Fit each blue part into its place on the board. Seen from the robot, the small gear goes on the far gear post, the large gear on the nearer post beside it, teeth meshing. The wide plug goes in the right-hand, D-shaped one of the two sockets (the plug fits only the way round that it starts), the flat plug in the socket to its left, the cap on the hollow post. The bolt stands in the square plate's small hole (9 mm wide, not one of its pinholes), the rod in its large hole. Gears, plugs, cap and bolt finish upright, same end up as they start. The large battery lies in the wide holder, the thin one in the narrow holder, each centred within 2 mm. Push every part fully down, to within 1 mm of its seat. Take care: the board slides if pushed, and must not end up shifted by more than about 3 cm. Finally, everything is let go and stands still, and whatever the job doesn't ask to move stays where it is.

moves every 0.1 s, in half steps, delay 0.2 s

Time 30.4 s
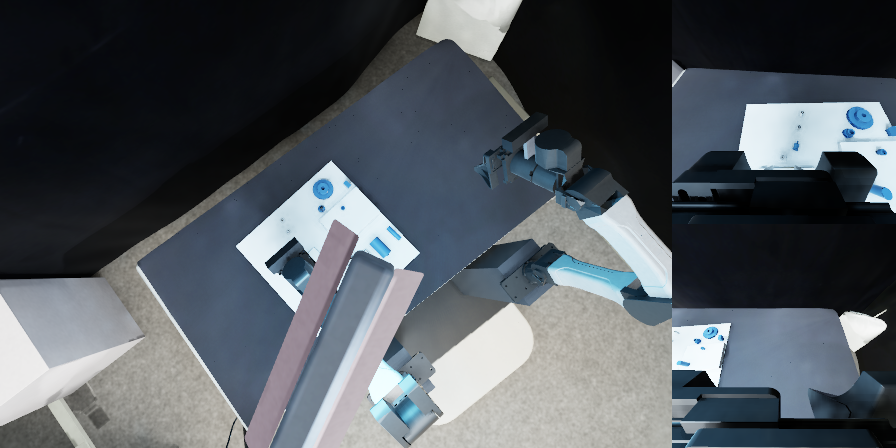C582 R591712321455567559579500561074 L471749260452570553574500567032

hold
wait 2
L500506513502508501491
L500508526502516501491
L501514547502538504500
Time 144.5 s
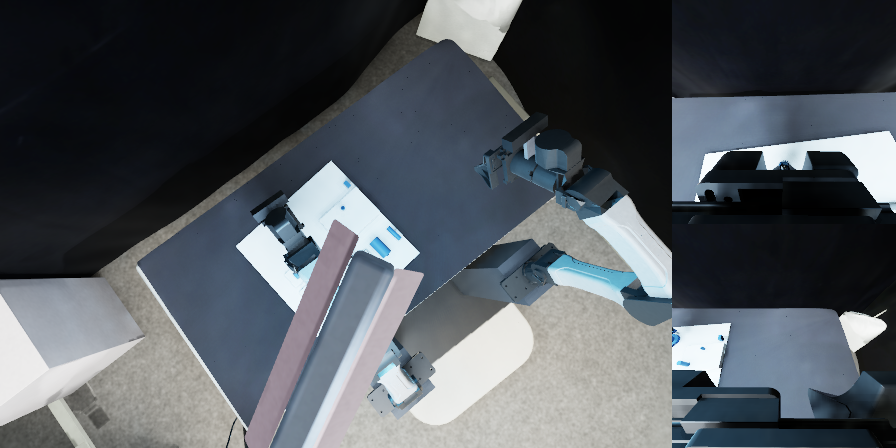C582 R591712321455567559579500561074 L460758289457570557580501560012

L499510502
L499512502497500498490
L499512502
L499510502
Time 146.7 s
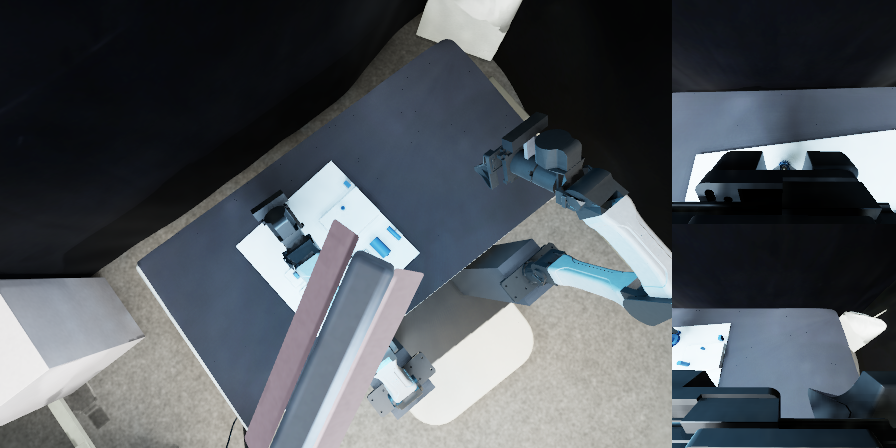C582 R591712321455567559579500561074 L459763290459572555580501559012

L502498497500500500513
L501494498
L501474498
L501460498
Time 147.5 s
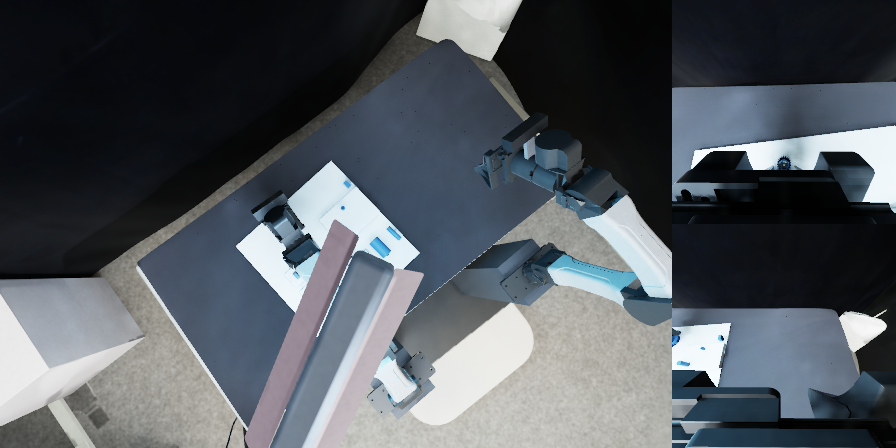C582 R591712321455567559579500561074 L460763289460575553580501559033

L559402531511492506500
L587406548512490507500
L612408568517488511500
L623414574520484513500
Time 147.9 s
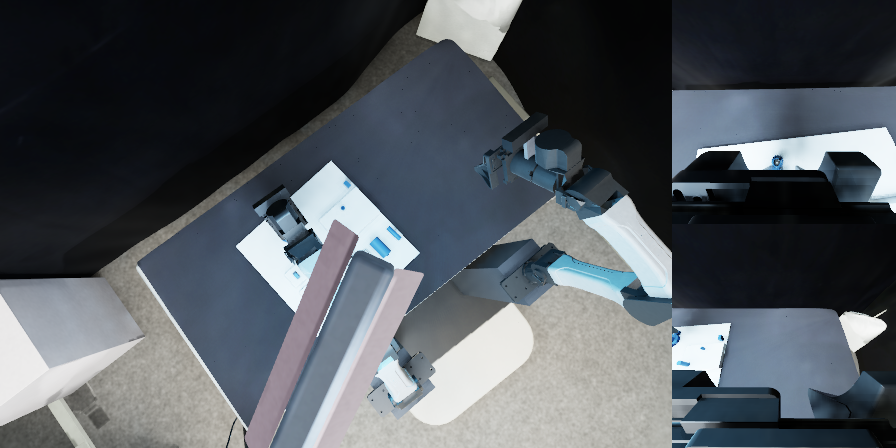C582 R591712321455567559579500561074 L465758291461576551580500560035

L619424568521480512500
L610434561521478512500
L589438552520476510500
L576440549520476510500
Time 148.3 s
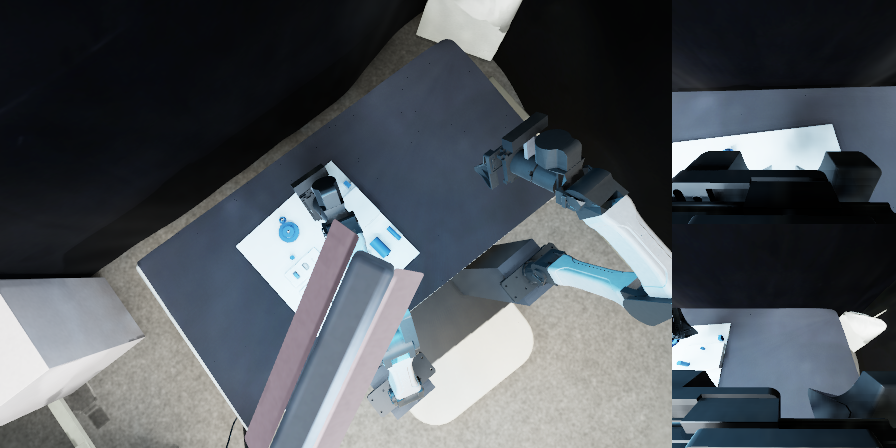C582 R591712321455567559579500561074 L488755304459574553580501560035

L559446544519478508500
L548458543518480506500
L530492526512482504500
L517520514506484505500
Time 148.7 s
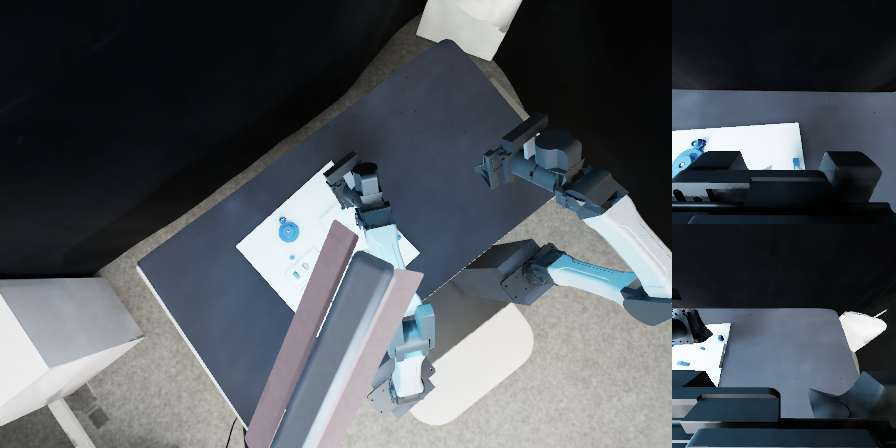C582 R591712321455567559579500561074 L504750313454569556577500564035

L505532504505486504500
L499530504506490505500
L496520505509492505500
L498514509510494503500
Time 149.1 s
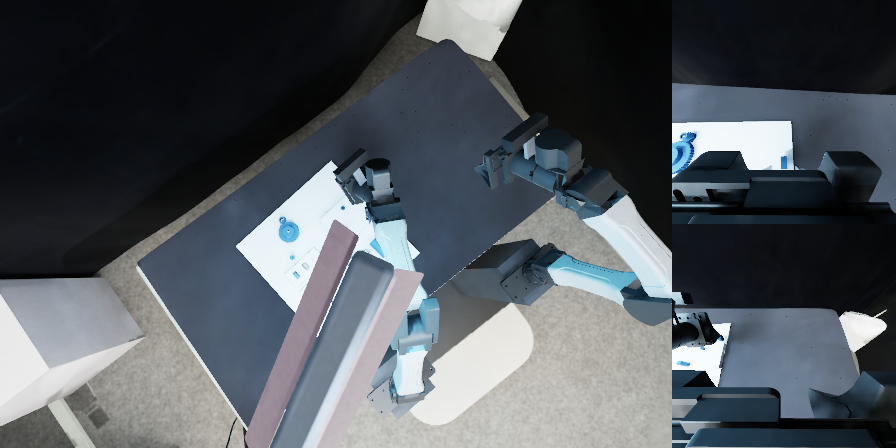C582 R591712321455567559579500561074 L508755314451569553573500568035

L499502512510494503500
L500494513510496503500
L500490510510496503500
L499488512512496504500
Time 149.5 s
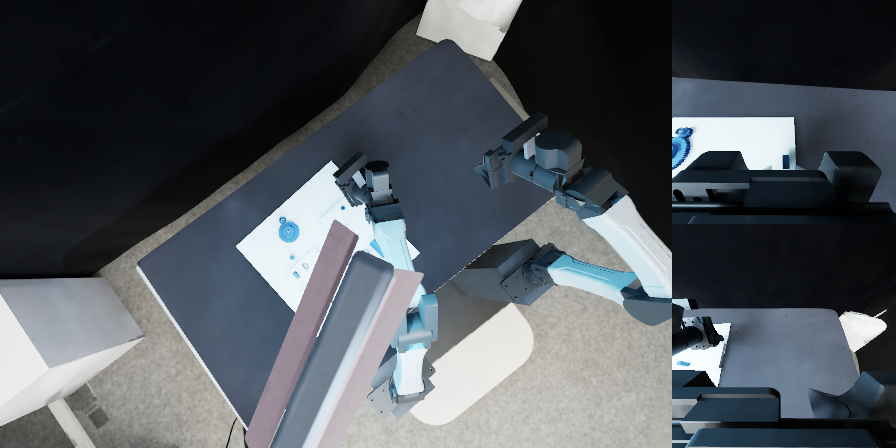C582 R591712321455567559579500561074 L508758314450569552573501569035

L499486512512496504500
L500488510510496503500
L499488507509498502500
L498486506507498501500
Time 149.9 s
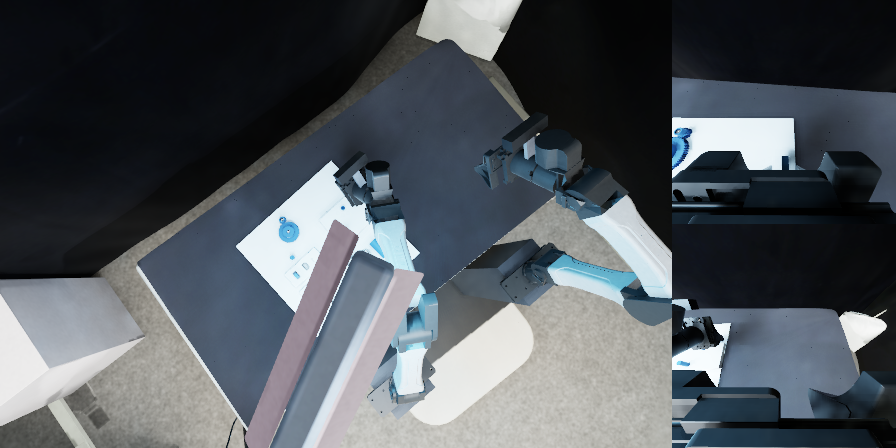C582 R591712321455567559579500561074 L508758315449568553572500569035

L498486503
L498484503
L499486502
L498486499
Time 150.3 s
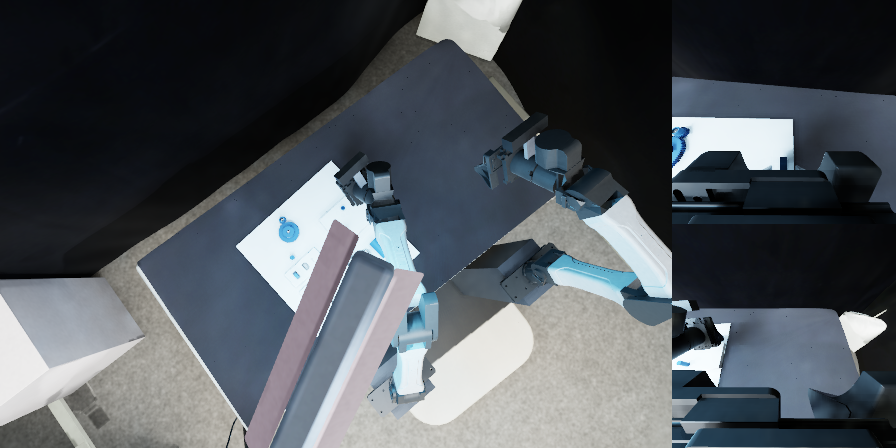C582 R591712321455567559579500561074 L508759315448567554571499570035

L498488499
L500488500
L500488500
L500486500
L500486500
L500488500
L500490500
L500494500
hold
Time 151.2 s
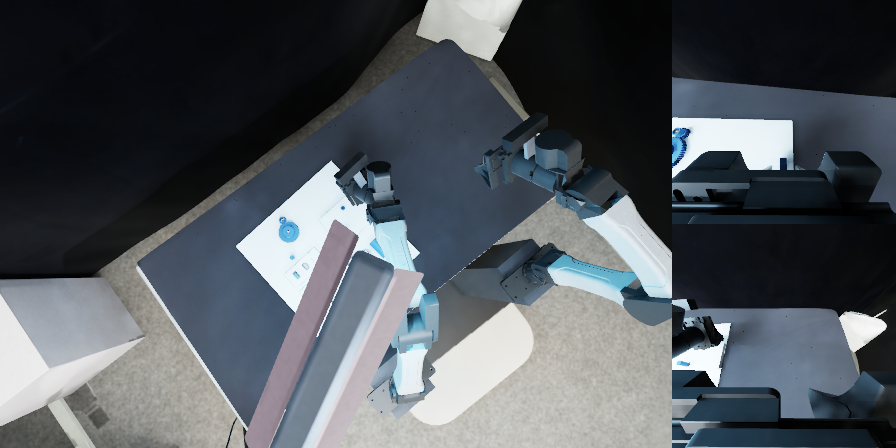C582 R591712321455567559579500561074 L508757316448566554571498570035

hold
L500504497
L500504497
hold
L493510502
L484516508499498502500
L485526509497498500500
L487534510
L487538510494498501500
L487542510494498501500
L488546509493498499500
L488548506493498499500
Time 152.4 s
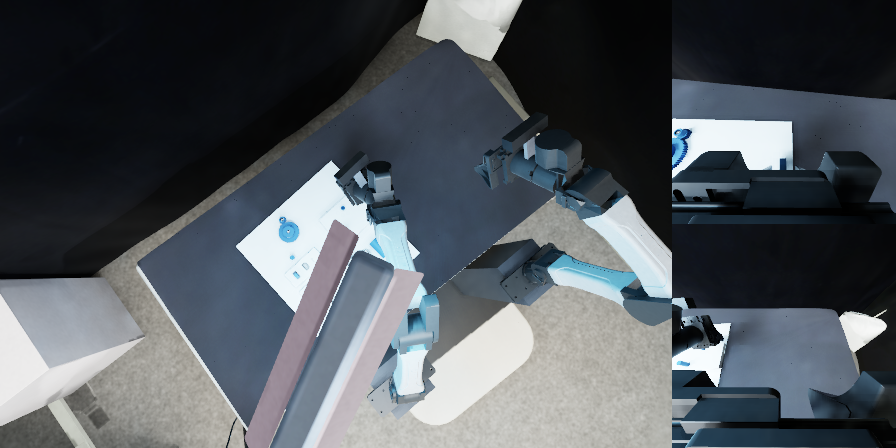C582 R591712321455567559579500561074 L508756316448566555571498570035

L488546506493498499500
L488542506493498499500
L488540506494498501500
L489540504494498501500
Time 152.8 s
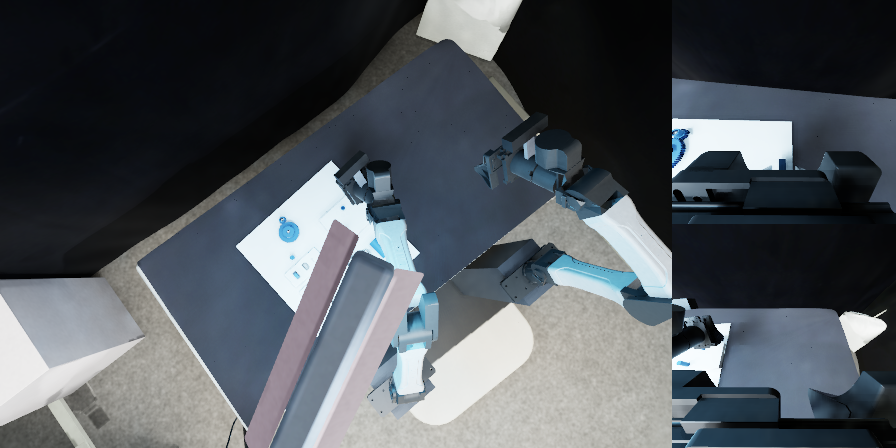C582 R591712321455567559579500561074 L508758316448566554571498570035

L489540504493498499500
L490536503494498501500
L492524501
L496508499
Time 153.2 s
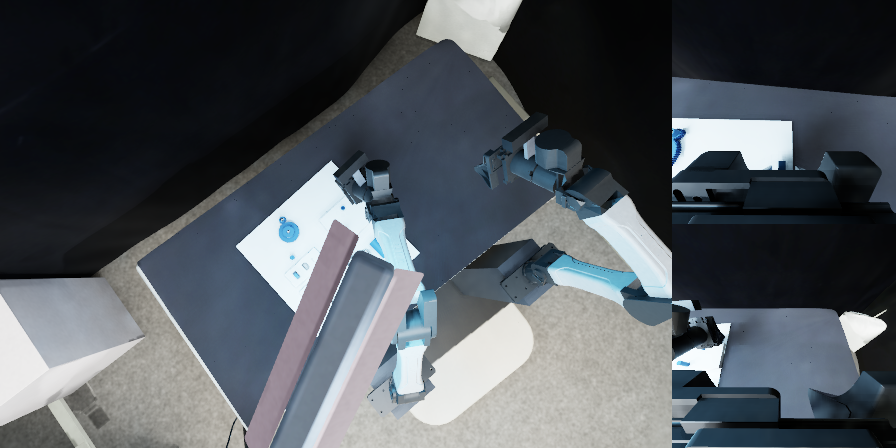C582 R591712321455567559579500561074 L507761317448567553571499570035

hold
L499496502
L500496503
L500496503
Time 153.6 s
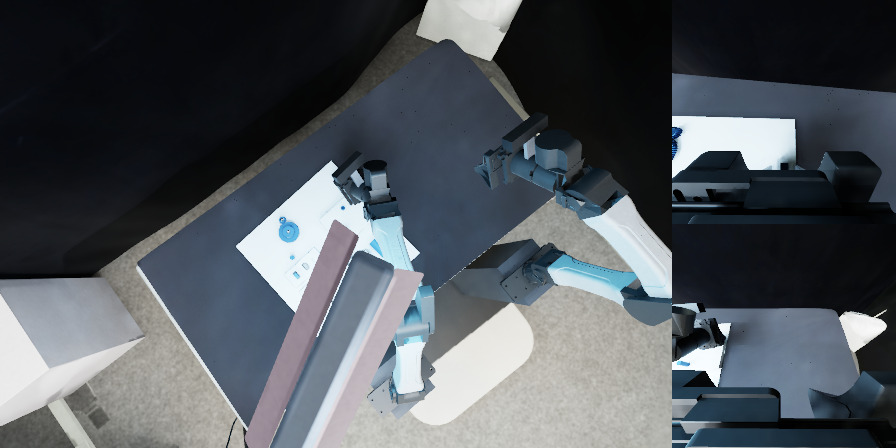C582 R591712321455567559579500561074 L506763317448567552570500571035

L500496503
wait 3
L502498501500502500464
L502498501500502500464
L502498501500502500479
L502498501500502500491
L502498501500502500491
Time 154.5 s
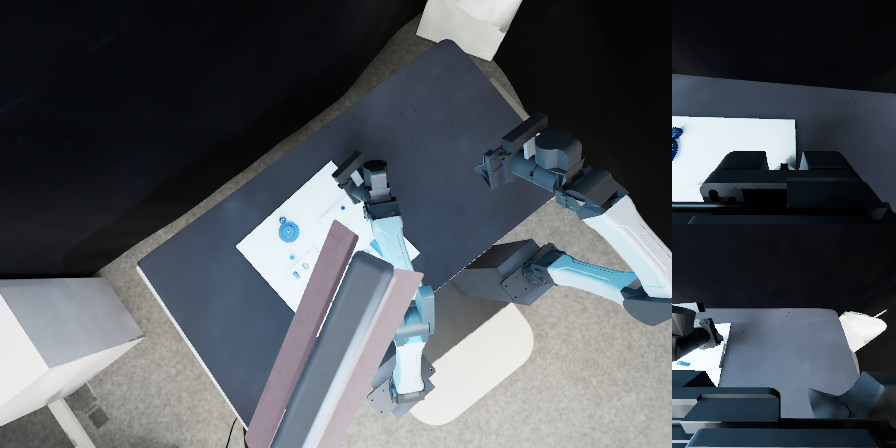C582 R591712321455567559579500561074 L506763317447567552570500571009

L502498501500500500491
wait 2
L501486498
L501472498
L502446497
